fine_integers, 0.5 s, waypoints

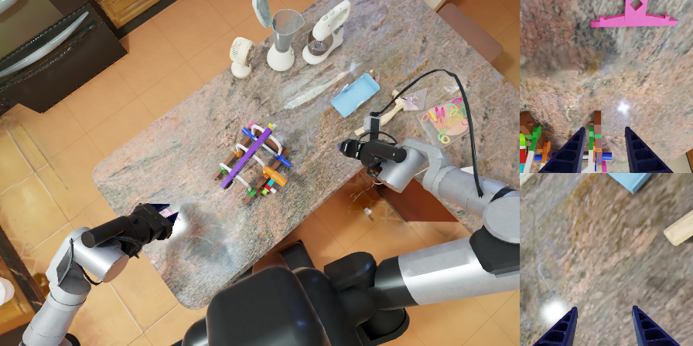R 319 -457 81, 52 -3 -85, -48 -83 -26, 46. L 364 151 125, 18 -35 -92, 90 44 1, 36. Camera 223 -84 960, 15 -7 -99, -43 -90 0
31946,-45707,8058,-27842,8488,-7939,4625,36424,15136,12470,14718,23526,-2965,3555

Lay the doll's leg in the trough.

33003,-52080,7393,-27917,14154,-8573,4662,36524,22218,6014,14490,23437,-3154,3544
